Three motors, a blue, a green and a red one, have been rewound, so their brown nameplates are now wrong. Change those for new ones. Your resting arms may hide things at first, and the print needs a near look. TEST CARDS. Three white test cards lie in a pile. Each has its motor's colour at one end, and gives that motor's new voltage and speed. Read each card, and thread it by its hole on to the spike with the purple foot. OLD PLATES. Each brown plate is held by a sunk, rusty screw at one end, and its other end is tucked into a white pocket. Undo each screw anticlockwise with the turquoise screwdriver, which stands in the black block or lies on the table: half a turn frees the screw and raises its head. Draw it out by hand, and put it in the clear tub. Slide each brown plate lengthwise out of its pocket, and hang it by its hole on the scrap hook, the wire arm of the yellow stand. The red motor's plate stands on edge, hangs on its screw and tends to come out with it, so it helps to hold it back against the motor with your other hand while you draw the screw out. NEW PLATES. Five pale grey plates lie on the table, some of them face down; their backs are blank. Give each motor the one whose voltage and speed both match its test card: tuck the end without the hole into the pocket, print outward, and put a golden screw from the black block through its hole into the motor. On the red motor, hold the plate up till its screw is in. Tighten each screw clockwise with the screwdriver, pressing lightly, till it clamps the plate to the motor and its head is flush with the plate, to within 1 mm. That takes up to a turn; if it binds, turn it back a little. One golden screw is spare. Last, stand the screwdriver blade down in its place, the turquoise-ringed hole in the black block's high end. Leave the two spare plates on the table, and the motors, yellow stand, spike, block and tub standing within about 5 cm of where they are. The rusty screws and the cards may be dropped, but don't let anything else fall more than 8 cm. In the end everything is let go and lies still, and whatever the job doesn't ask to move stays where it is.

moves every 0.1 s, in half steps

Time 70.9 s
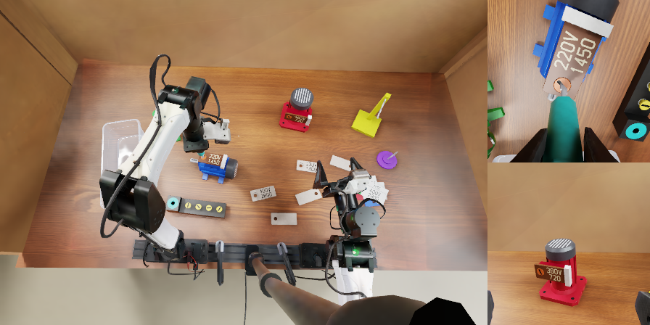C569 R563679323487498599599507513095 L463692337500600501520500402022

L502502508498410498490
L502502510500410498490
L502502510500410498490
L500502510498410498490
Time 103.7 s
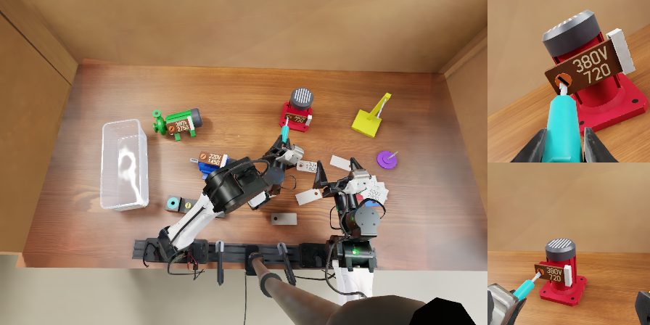C569 R563679323487498599599507513095 L532711358524500597587544478022

L506490506498502492490
L506488506500502494490
L506488504500502494490
L506488506
L506490506
L506488506
L506488506
L506488504
L506488504500502494490
L506488506
L506490506
L506490504
L506488504
L508488500
L508488494
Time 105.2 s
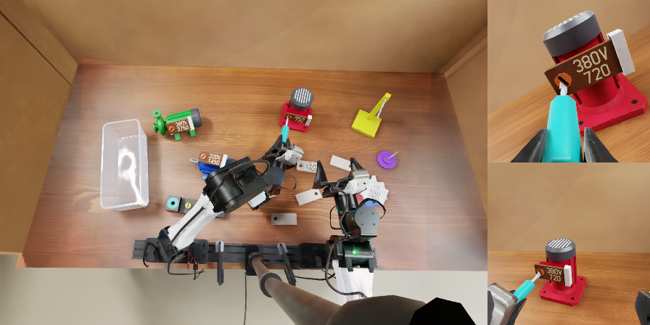C569 R563679323487498599599507513095 L532712358524500597588543478022

L506486490
L505484488
L503484488
L503484488
L503484488
L503484488
L504484490
L504484490
L502484490
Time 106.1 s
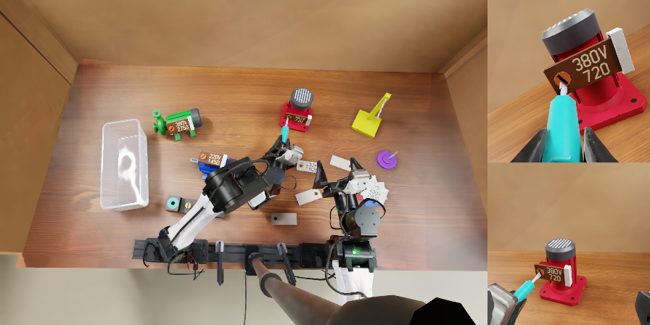C569 R563679323487498599599507513095 L532712358524501597588542478022

L502486492
L502488494
L502496496
hold
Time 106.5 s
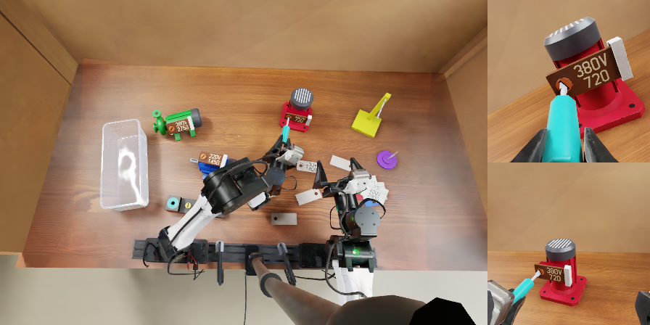C569 R563679323487498599599507513095 L533710357525500597589541477022

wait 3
L500500502
L500500506
L500498508
L503498512500498498490
L503498514
L503494516
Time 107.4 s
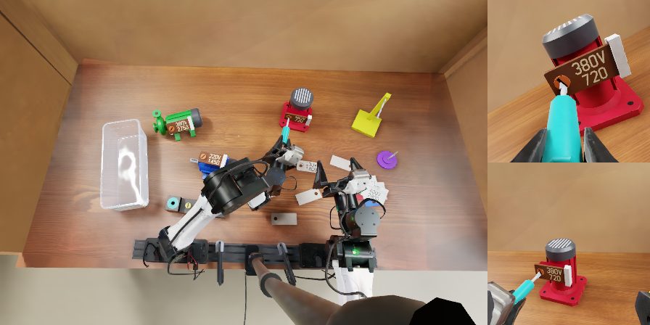C569 R563679323487498599599507513095 L533710357525501597588541477022

L505494516
L507492514
L507492514
L505492512
L505492512
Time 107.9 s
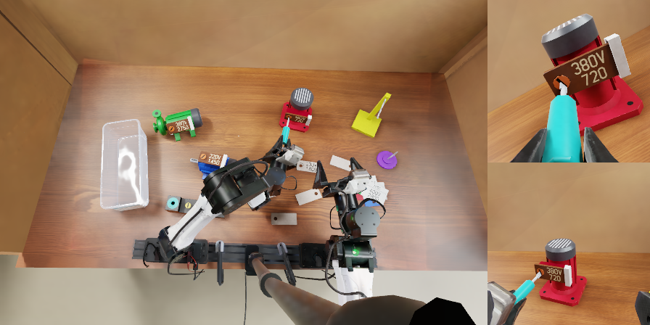C569 R563679323487498599599507513095 L533710357525501597588541477022

L505492512
L502496510
L500500508
L498502506
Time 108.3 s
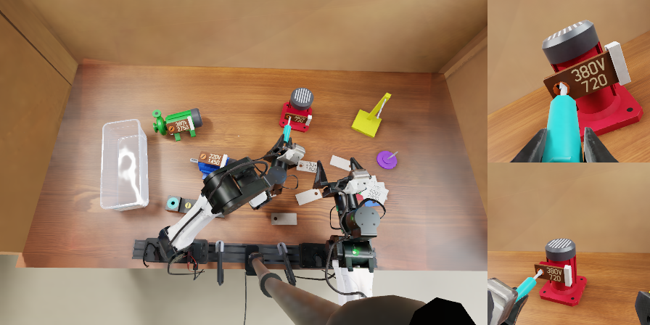C569 R563679323487498599599507513095 L534709358525500597589540477022

L498502506
L496502506
L496502506
L498502506
L496502506
L498502506
L498502506
L498502506
L490508508498494498490
L484512509496490496490
L484514509496490496490
L482514509496490498490
L480514509496490500490
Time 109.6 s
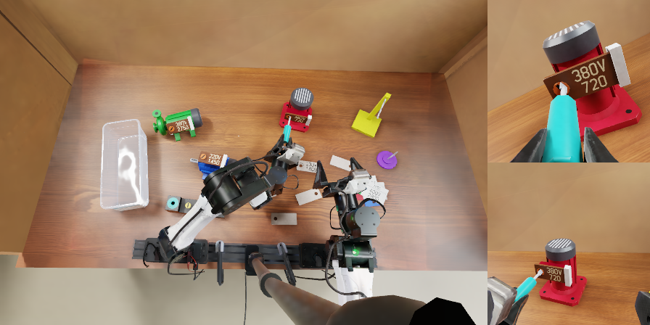C569 R563679323487498599599507513095 L534709358524500597590537477022

L478516509496488502490
L476516509496488504490
L477518511496488504490
L477516511496488504490
L483514511498492504490
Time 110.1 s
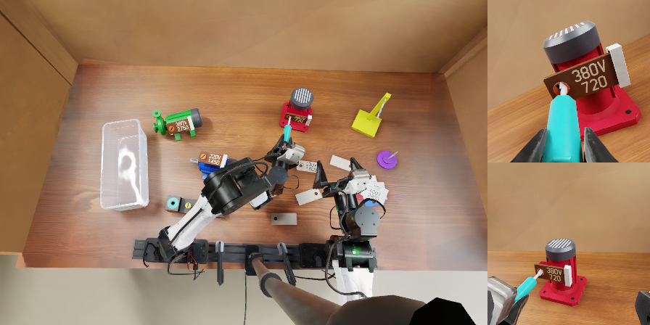C569 R563679323487498599599507513095 L534709358524500597591536478022

L488510509500496504490
L492508508500500504490
L496506510500502506490
L496506510
L494506510
L494506510
L494506510
L494506510
L494506510
L494506510
L494506510
L494506510
L494506510
L494506510
L494506510
L494506510
L494506504
L494506498
L492506494
L492504490
L492506490
L492506490
L492506490
L492506490
L492506490
L492506490
L492506490
L492506490
L496504492
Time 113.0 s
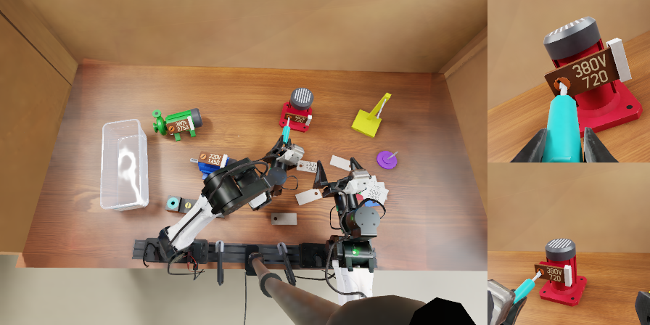C569 R563679323487498599599507513095 L533710357524501597590538478022

L498500494
L500496496
L502496498
L504496498
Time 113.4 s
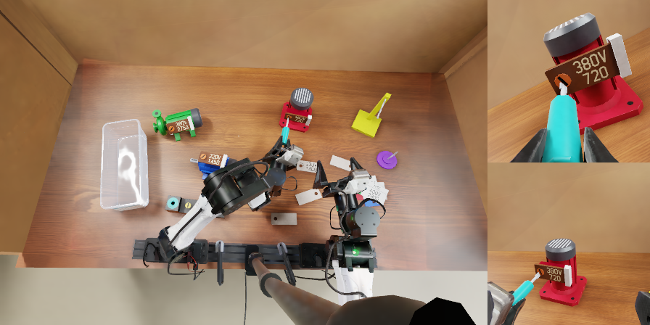C569 R563679323487498599599507513095 L532711357524501597589539478022

L504494498
L502494498
L502494498
L502496498
L502496498
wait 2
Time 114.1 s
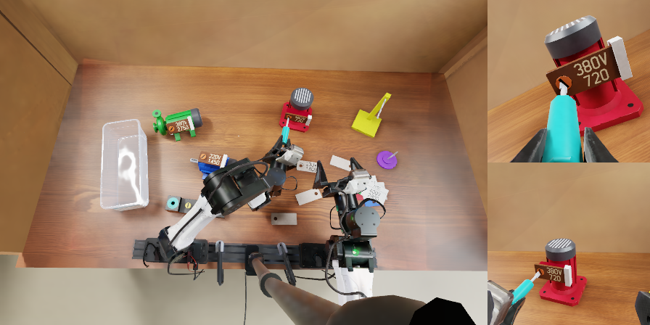C569 R563679323487498599599507513095 L532710357524501597590539478022

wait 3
L502502502
L502502504
L502500504502500502490
L504500504
L504502506
L504502508
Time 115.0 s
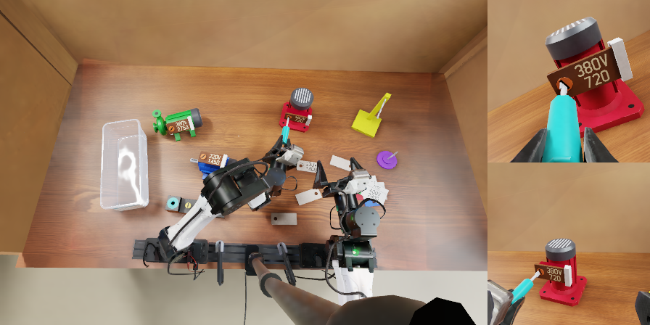C569 R563679323487498599599507513095 L532710357524500597589539478022

L504502506
L504502506
L504502506
L504502506
L504502506
L504502506
L502504506
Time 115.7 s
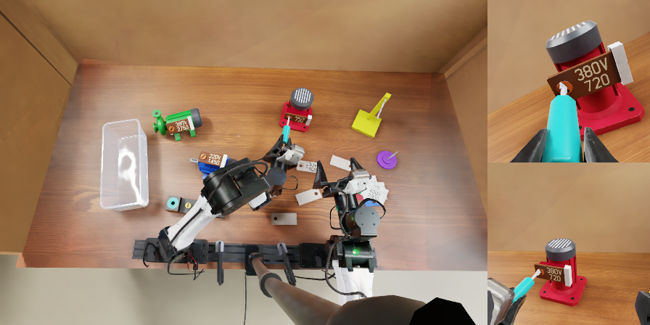C569 R563679323487498599599507513095 L533709357524500597590539478022

L502508504
L500510502
L498512502
L498512502
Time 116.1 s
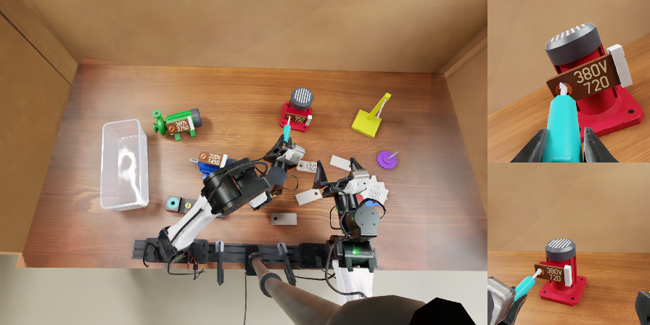C569 R563679323487498599599507513095 L533709357524499597590539478022

L498510500
L500504500
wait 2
L500502500
L498504502
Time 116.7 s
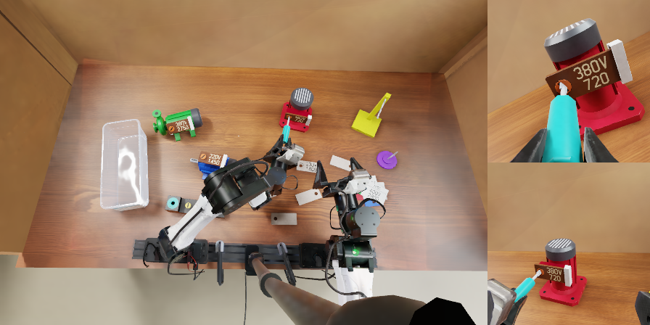C569 R563679323487498599599507513095 L533710357524500597589539478022

L498504502498498502490
L498504504
hold
hold
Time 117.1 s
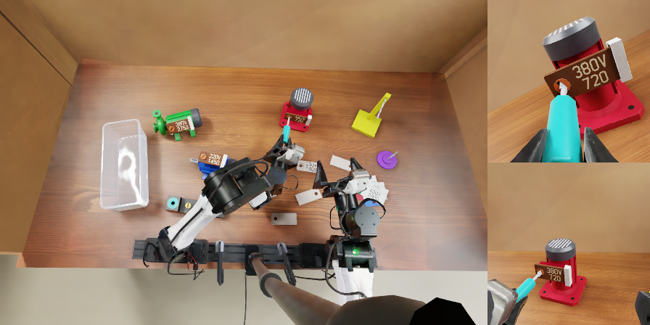C569 R563679323487498599599507513095 L533710358524500597589540478022

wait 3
L498500504
L498500506
L500500506
L500500506
L500500506
L500500506
L500500506
L500500506
L500500506
L500500506
L500500506
L500500506
L500500506
L500500506
L500500506
L500500506
L496500506
L494502506
L490502508500496500490
L488504509
L488504509
L488502509
L496502506
L502502506502500498490
L500502506
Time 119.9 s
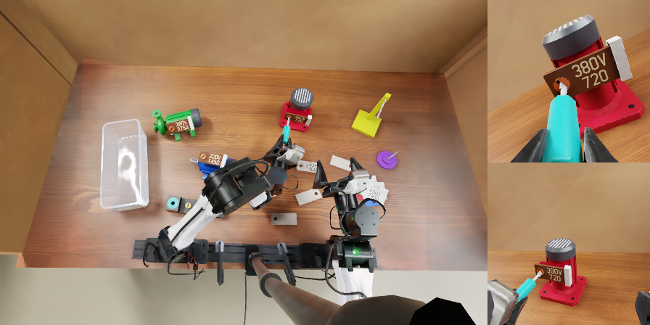C569 R563679323487498599599507513095 L533710358524500597589540478022

L500502506
L498500506
L498500506
L498500506
L498500508
L498500508
L498500506
L498500506
L498500508
L498500506
L498500506
L498500508
L496500504
L496500502500498500490
L494500500
L492500498498498502490
L492500498
L494500498
L494500498
L494500498
L494500498
L494500498
L494500498
L494500498
L494498498
L494498498
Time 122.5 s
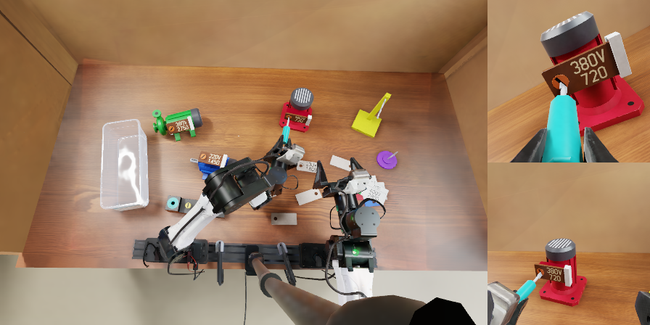C569 R563679323487498599599507513095 L533711358524501597589541478022

L494494498
L494492498
L494492498
L494492498
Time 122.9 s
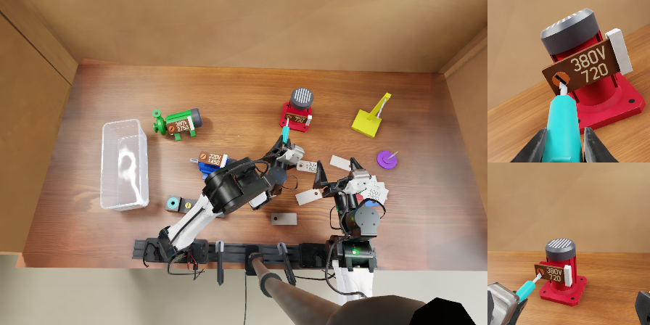C569 R563679323487498599599507513095 L532712358523502597588541478022

L498490498502500498490
L502486498
L504486498
L504490498
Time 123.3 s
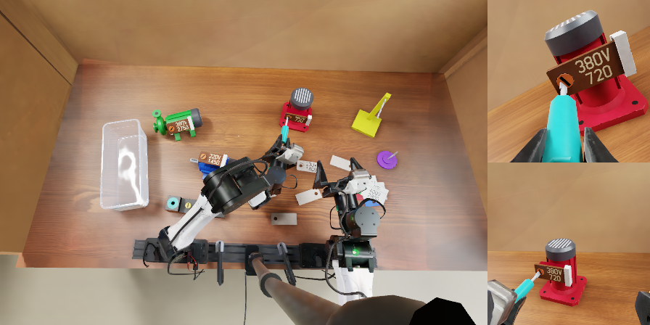C569 R563679323487498599599507513095 L532711358523502597589541478022

L502494498
L502496498
L504496498
L504498498
L504498498
L502498498
L502498498
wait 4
L504500500
L504500500
L506500502502502502490
L506500502
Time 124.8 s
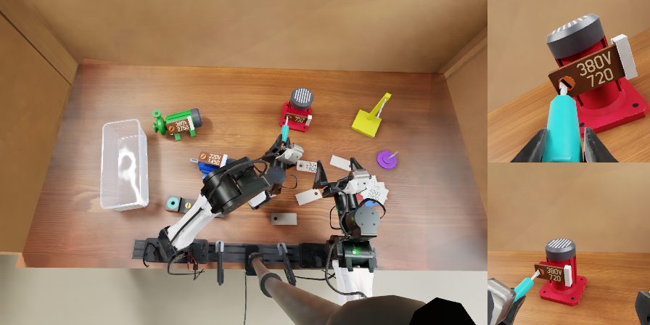C569 R563679323487498599599507513095 L532710358523501597589540479022

L508500502
L508502502500504502490
L508502502
L510500502
L510500502502506500490
L512500499502506500490
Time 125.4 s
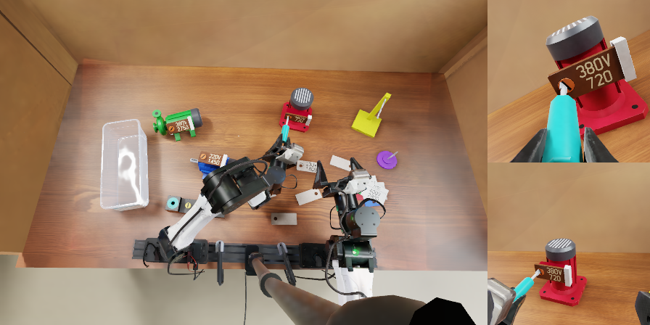C569 R563679323487498599599507513095 L532709358524500597589540478022

L512500499502506502490
L512502501500506502490
L512502499500506502490
L512502499502506502490
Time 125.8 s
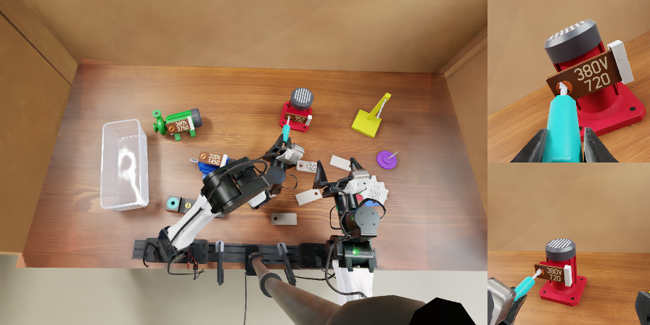C569 R563679323487498599599507513095 L533709358525500597589540477022

L512502501
L510502502
L504508506498498502490
L498510508496494502490
